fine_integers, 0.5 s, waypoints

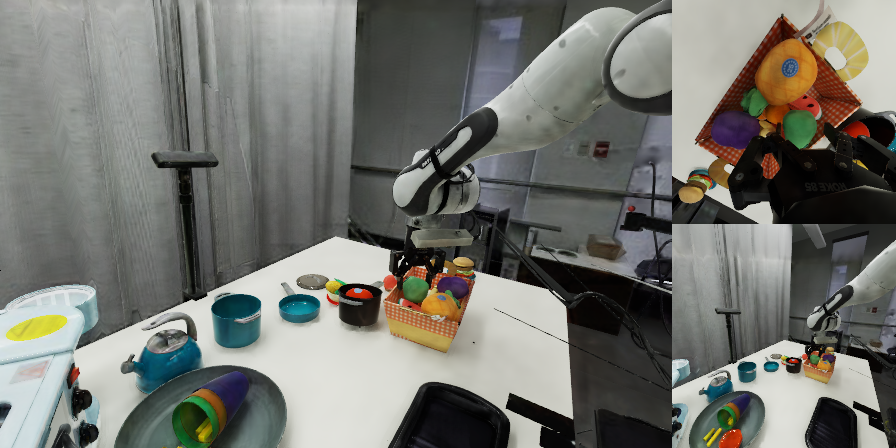R 590 -336 109, 0 0 -100, 67 74 0, 75. Camera 329 422 488, 54 -80 -27, -82 -57 5
59036,-33575,10875,11255,29282,-1,7546

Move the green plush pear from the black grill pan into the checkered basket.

58655,-33375,20315,11254,29339,-45,8739
